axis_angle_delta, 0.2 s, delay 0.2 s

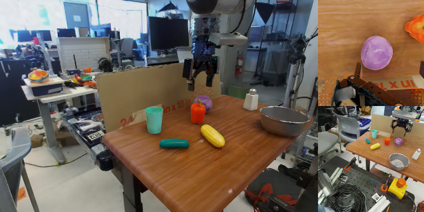R 684 -38 87, 0 1 -100, -4 100 1, 88. Camera 275 431 253, 76 -55 -35, -59 -81 -1

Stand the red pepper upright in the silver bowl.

position: -3.6 3.9 1.1; rotation: -0.44 0.07 -0.89 1.3; gripper: 8.8
